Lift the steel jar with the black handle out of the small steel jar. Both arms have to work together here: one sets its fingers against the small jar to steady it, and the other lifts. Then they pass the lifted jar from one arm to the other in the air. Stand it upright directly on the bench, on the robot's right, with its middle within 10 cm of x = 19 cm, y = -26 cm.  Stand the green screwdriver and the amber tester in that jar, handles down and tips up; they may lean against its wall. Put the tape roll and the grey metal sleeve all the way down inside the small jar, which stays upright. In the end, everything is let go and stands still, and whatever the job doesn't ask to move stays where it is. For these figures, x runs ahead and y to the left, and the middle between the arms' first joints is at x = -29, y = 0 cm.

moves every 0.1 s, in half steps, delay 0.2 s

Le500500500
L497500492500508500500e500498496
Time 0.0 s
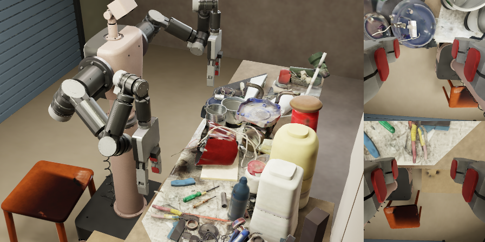C535 R469782555503600500463501407105e438729543 L542780755501600500467501406104e527727781

L497500486501516502500e501498491
L498502482501522502500e500498489
L496502478498528501500e502498489
L493502475499532503500e501498487
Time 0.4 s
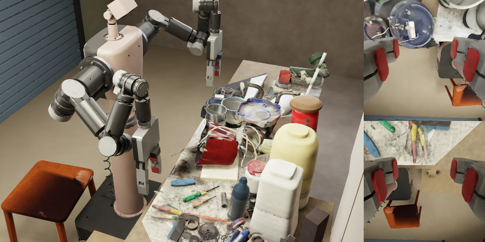C535 R470782555503600500463501407106e438729543 L542780752500600500455500411106e527727780

L493502470501536502500e502496482
L493504469500540500500e501496480
L491504465500546500500e501496480
L490504461501550502500e501494478
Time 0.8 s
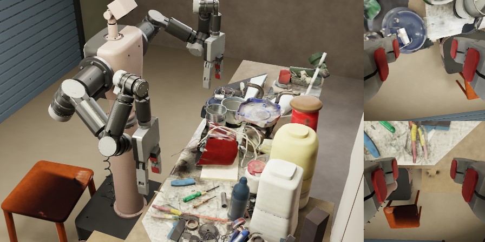C535 R470782555503600500463501407106e438729543 L541781747500600500434499424106e528727777

L490504461499550503500e500494477
L490504461498552501500e500496477
L489506459500554500500e499494475
L489504459500554500500e499492475
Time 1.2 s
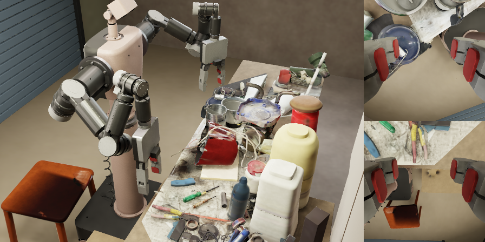C535 R470782555503600500463501407106e438729543 L539782738498600499410498456106e528726772

L489504459500556500500e499492475
L489506459500556500500e499492475
L488506462500554500500e497494475
L488504462500552500500e497494475
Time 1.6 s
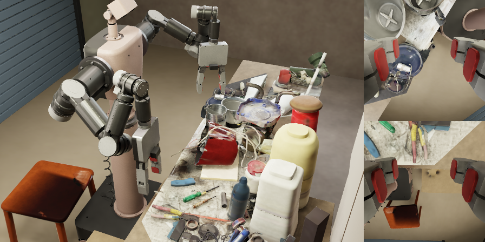C535 R470782555503600500463501407106e438729543 L537784728498600499400498502106e528724767

L489504464500550500500e497492475
L490504467499548498500e496494478
L490504467499546498500e497494480
L491504471500542500500e497492480
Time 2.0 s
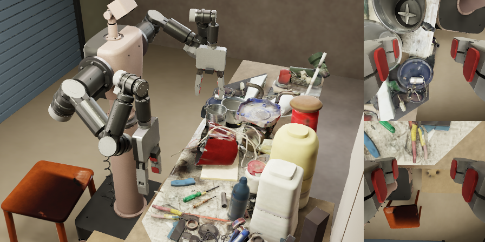C535 R470782555503600500463501407106e438729543 L534785721499600499408499539106e527723762

L493504475502538499500e498494482
L494502477501534497500e496494484
L493502481499528498500e498496488
L494502485500522500500e498498490
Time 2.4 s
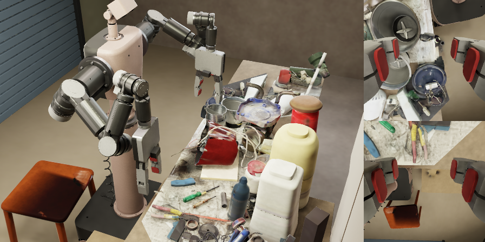C535 R470782555503600500463501407106e438729543 L533785716499600500421500561106e527722759

L496500489500516500500e498496490
L498500494500508500500e498498494
Le499498498
hold
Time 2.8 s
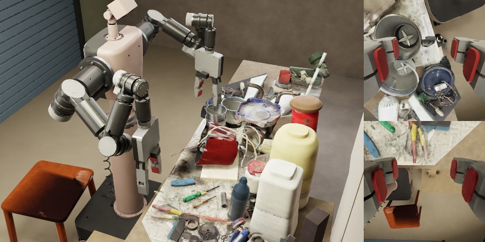C535 R470782555503600500463501407106e438729543 L532786713499600500429500570106e526722758

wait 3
R499502503e500500500
R500504513505502502500e501502502
R501508525510504505500e504504505
R499514537515506507500e505508507
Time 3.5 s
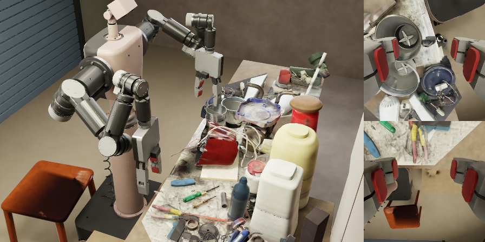C535 R470782556502600501462502408106e438730544 L533786713500600500429500570106e526722757

R499516549521508509500e506512511
R499518562524510513500e507512512
R498518575526514514500e507516514
R498516586532516516500e508518516
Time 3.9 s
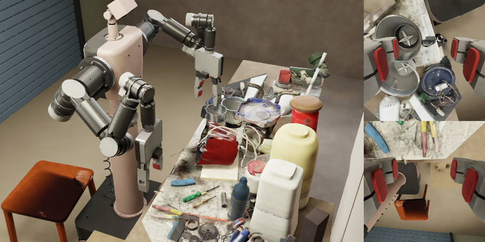C535 R469786568495598518454514412106e439732546 L532786713500600500429500570106e526722757

R499512594535516519500e509518518
R499506603538516522500e510518522
R500498609541518525500e509520524
R501490617543522529500e510522526
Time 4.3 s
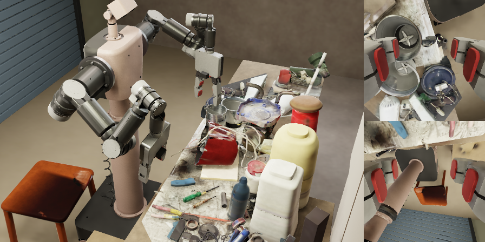C535 R469788587486590542443527423106e440736549 L532786713500600500429500570106e526722757

R504482620546522532500e508524527
R507474623549522535500e507526530
R512464619548522538500e507526531
R516456618547524540500e506526534
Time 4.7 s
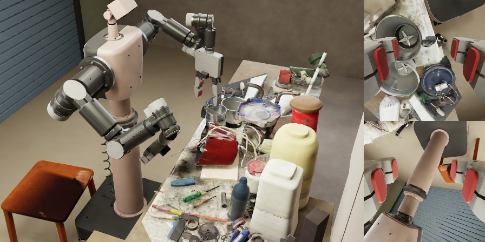C535 R470784613477565573424534445106e442741555 L532786713500600500429500570106e526722757

R521450614549524546500e504528535
R527444607550522548500e505524537
R528442598549522552500e503526537
R535442589548520555500e502526540
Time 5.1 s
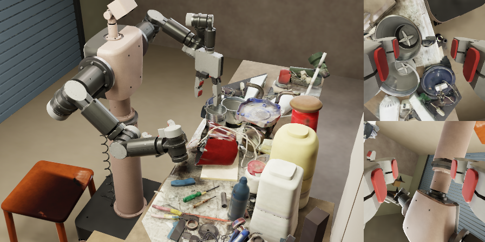C535 R476771640478520596405517475106e444747564 L532786713500600500429500570106e526722757

R541444583546518555500e504520539
R541446577545516558500e498526541
R543454570544514561500e496526542
R544462567544512563500e499516539
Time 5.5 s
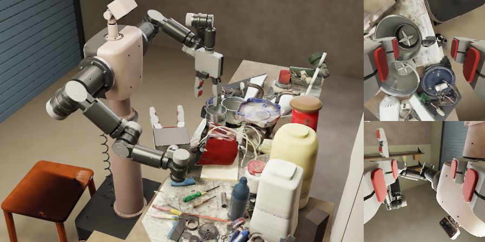C535 R485759658493479597403480488106e444751572 L532786713500600500429500570106e526722757

R542466563542508563500e496516529
R537482561539504565500e493520534
R532488558538502563500e494516541
R522494560535498560500e496512540
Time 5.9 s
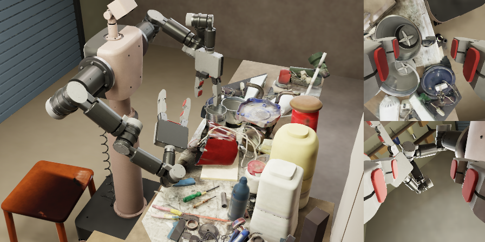C535 R494753670513454588418445483106e443755580 L532786713500600500429500570106e526722757

R516496560532496558500e496508536
R510498562532494557500e495508534
R505498560530492553500e494510536
R496500559526490548500e495508532
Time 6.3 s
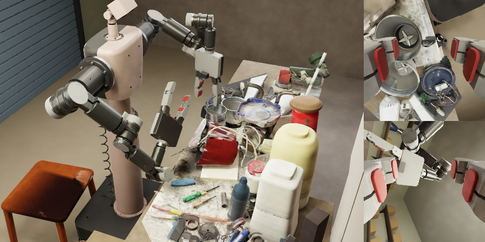C535 R499753684537443574454420462106e442758589 L532786713500600500429500570106e526722757

R490500559525488544500e493506528
R488498555524488542500e493506528
R483498551519488535500e498502522
R481496546516490531500e498500518
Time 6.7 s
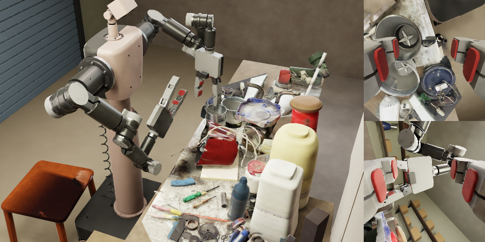C535 R497753696549445568485418445106e440759595 L532786713500600500429500570106e526722757

R484494538513492525500e497500514
R485494529511492519500e498502511
R489496521507494514500e498500507
R492498514505496509500e500500504
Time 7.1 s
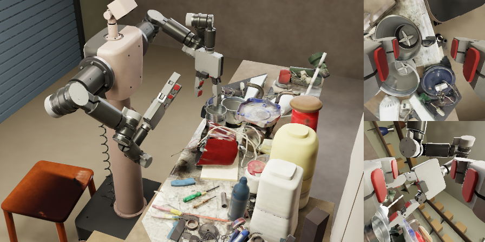C535 R494752704554448566503423437106e440759598 L532786713500600500429500570106e526722757

R497498503e499500503
hold
hold
hold
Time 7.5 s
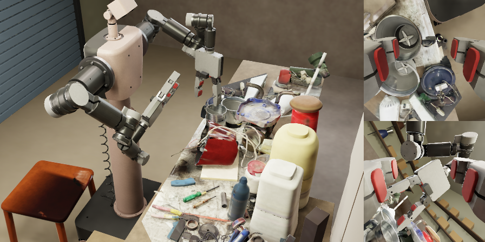C535 R493752705555449566506424435106e439760599 L532786713500600500429500570106e526722757

hold
R512510498500502504500e499502498
R545538494501508521500e494506496
R579574484503512544500e486512492
R601606473509516560500e482516485
R602634465516518573500e475520490
R588652461521518580500e474520488
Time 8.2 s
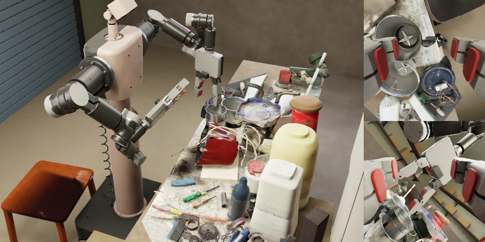C535 R509767702573466559522430432106e437762597 L532786713500600500429500570106e526722757

R568652464527518580500e472520489
R547640472532516576500e473518491
R527618481536514568500e477516489
R514588491533512556500e480512492
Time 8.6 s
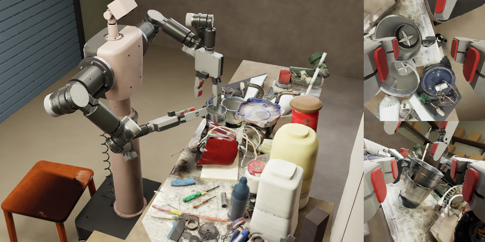C535 R525803695589510545546473416106e431766595 L532786713500600500429500570106e526722757

R505558496527508539500e485510495
R501530497517506522500e492506496
R501510497505502507500e497502499
hold
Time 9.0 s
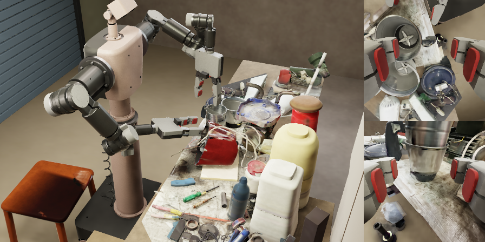C535 R526815694587525543545499411106e428768594 L532786713500600500429500570106e526722757

hold
hold
hold
R508508504499500503500 L498510501500502500493
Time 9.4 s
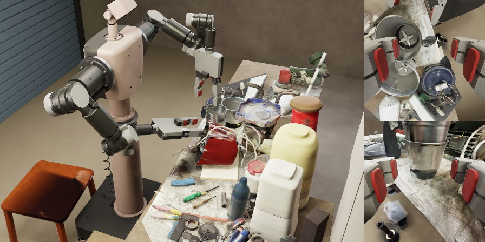C535 R526815694586525544545499411106e428768594 L532786713500600500429500570106e526722757

R515516507495498504500 L496520501500502500493
R513510506 L496514501
R514510503498498501500 L498514501500500500494e492524490
R517516506497498503500 L498520501500500500492e490532491
R512508504 L496514500
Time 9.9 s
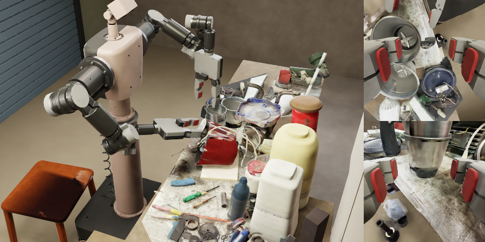C535 R529818695585528544546499411106e429767595 L532789714500600500429500571084e526725758

R513506506496500501500 L496514501500502500494
R518514508495498504500 L498520501500502500494
R521512509 L499524503
R521508509 L499522503
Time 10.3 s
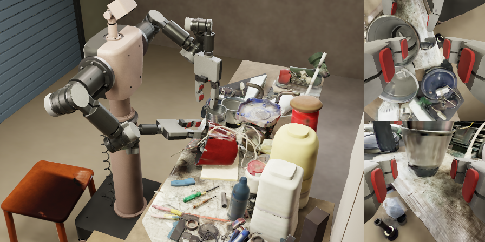C535 R532821697584532544547498412106e431766598 L531793714500600500430500572082e525730757

R518504508498500501500 L499522503500500500494
R518502508 L498522501e493522498
R519500510500500500495 L498522501e493520498
R516500509500500500495e497500516 L497522499
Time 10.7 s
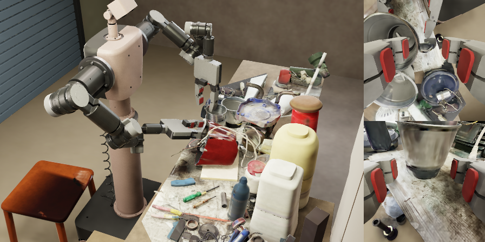C535 R536822698584533544547497412106e432764601 L531797714500600500430500571077e524733758

R516500509e495500515 L500520500500500500496
R515504507 L501520502
R510500505500500500486 L500520500
R505498502499500498486 L500520500
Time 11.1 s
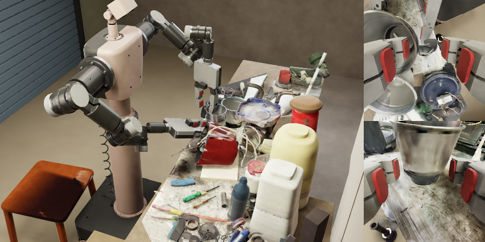C535 R540823700584533544547497412096e432763605 L531802714500600500430500571068e523737759

R503500501499500498492 L498510501500500500474
R503500501500500500491 L498500501500500500473
R503500503 L501498502502500499470
L500498500500500500486
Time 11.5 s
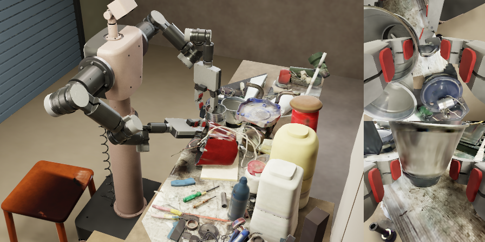C535 R540823701584532544548497412084e432763606 L531804714499600499430500572030e523738760

L500498500500500500492
L500498500
Re490508497 L501496497
Re490508497 L500496500
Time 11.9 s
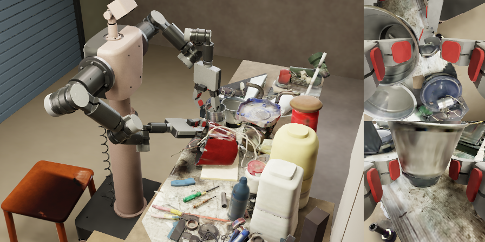C535 R541823701584532544547497412084e432763606 L531804714500600500430500572018e523738760

R502502495 L500490500500500500507
L500484500
L500478500
L500474500
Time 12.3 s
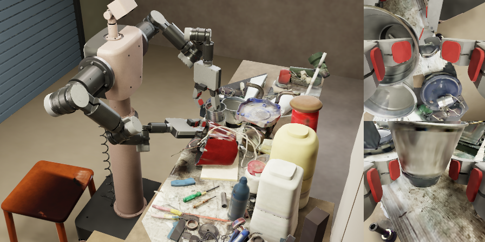C535 R541823701584532544547497412084e432763606 L531802714500600500430500572019e523736759

L502484499
L502482499
L500474500
L499480498e498494488
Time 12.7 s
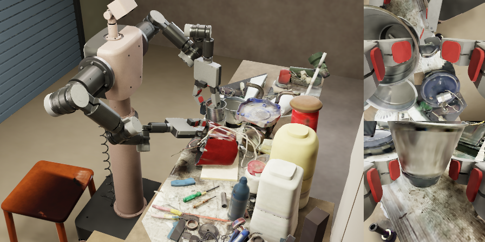C535 R541822701584532544548497412084e431764606 L531797714500600500430500572019e524733757

Re489508500 L500480500e498494488
Re489508500 L499474498
L499478498
L500478500
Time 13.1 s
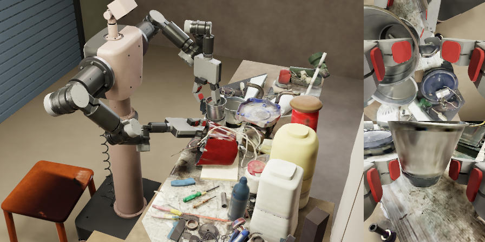C535 R541823701584533544548497412084e431764606 L531793714500600500430500572019e524731756

L500474500
L502478499
R497500499500500500529 L506486504500514500500
R496498500500500500529 L510492511500526500500
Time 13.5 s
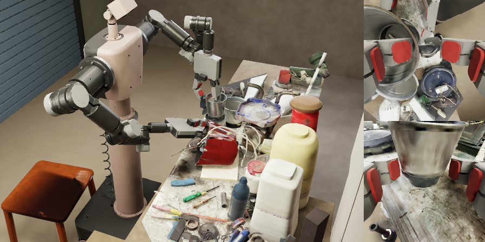C535 R541823701584532544548497412084e430765606 L531788714500600500430500572019e524728755

R495500498500500500513 L516494513500528500500
R495502498 L517494511500530500500
R489494493 L510496509500526500500
R481488488e472524476 L505496509500520500500
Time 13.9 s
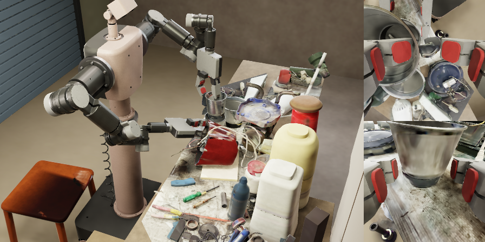C535 R540822701584532544548497412106e429766605 L534787716500600500448500586019e525726757

R476488487e468526476 L505496509500518500500
R485494488 L504498505500512500500
R486490492 L501498504500512500500
R483484489 L502498506500516500500
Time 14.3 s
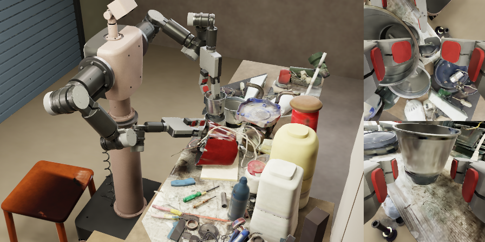C535 R536820699584532544548497412106e425769601 L535786718500600500460500591019e526725759

R481484490500498500500 L505500507500518500500
R488490492 L502500506500512500500
R491486493 L502498506500512500500e498504494
R489478493500498500500 L504498505500518500500e498504494
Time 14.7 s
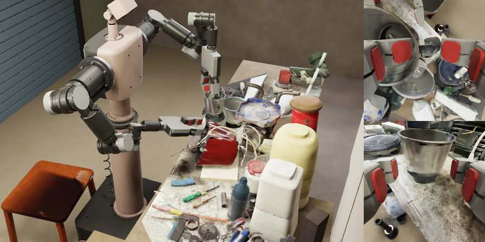C535 R532816697583532545549496413106e422771597 L536786719500600500472500596019e526725759

R487476494503496501500 L503500503500518500500
R492482495 L503500503500512500500
R495480498500498500500 L503500503500512500500
R495474498500496500500 L503500503500516500500
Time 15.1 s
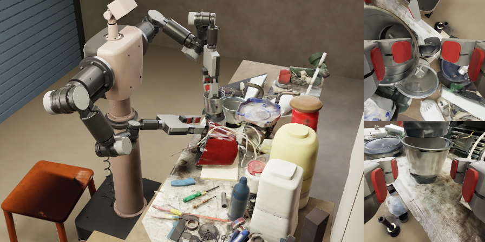C535 R530812696582533547550498414106e421772593 L536786720500600500484500599019e526725760

R495472498502496499500 L504500505502518499500
R497480497 L503500503502514499500
R497480497500496500500 L503498503500512500500
R495474498 L503498503500516500500
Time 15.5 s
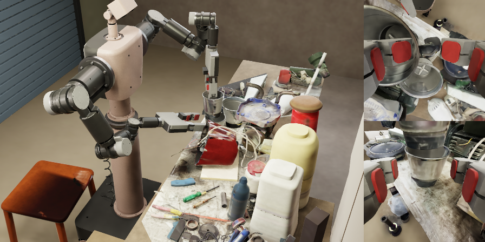C535 R529808696581532549552498415106e422772590 L537786720500600500494500600019e526725761

R494470496502496499500 L505500502501518502500
R495478498 L503500501501512502500
R498480494500496500500 L503498501500512500500e498506494
R495474498 L504498500500518500500e498506494
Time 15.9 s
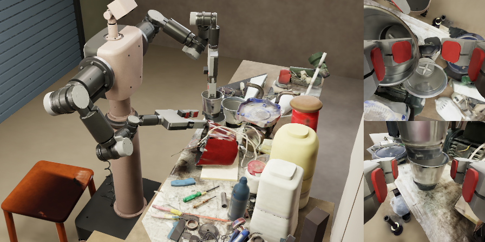C535 R527803696579532552555499417106e424770587 L538786721500600500507500600019e527724761

R495472498502496499500 L503500501500518500500
R497478499 L503500501500512500500
R499480496499498498500 L503500501500512500500
R496474500500496500500 L504500500500516500500
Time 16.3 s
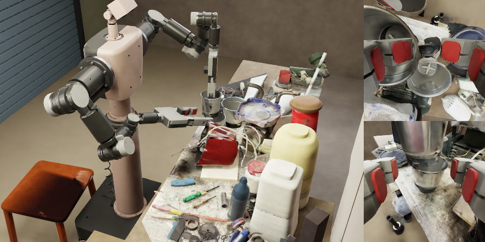C535 R526798695577532554558499418106e426768583 L539786721500600500519500598019e527724761

R497474497 L504500499500514500500
R497478497502496499500 L502500499500512500500
R497486499 L503500501500508500500
R500488496 L503498501500508500500
